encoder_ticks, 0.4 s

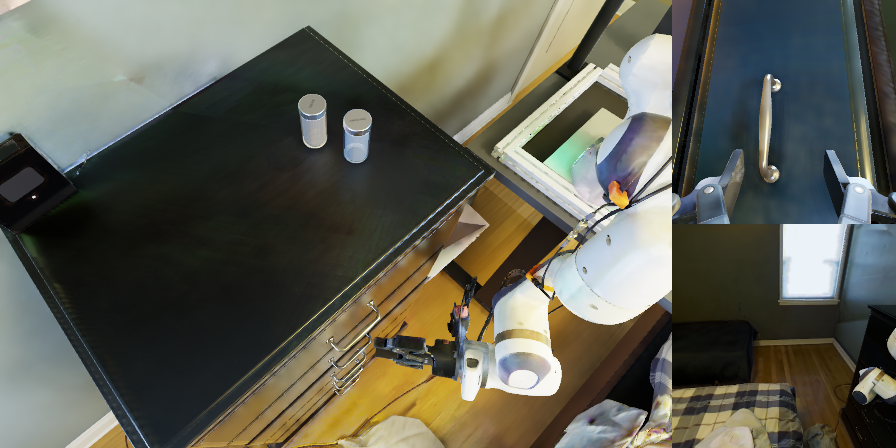R joints 14 57 -1 -107 -112 105 80, 653 -78 -321, 60 -78 -15, 2 -17 98, 62. Camera 831 -2 616, -29 -34 -89, -75 66 -1
2204,2698,2035,833,775,3243,2961,62

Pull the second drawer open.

2183,2744,2032,901,758,3279,2971,62
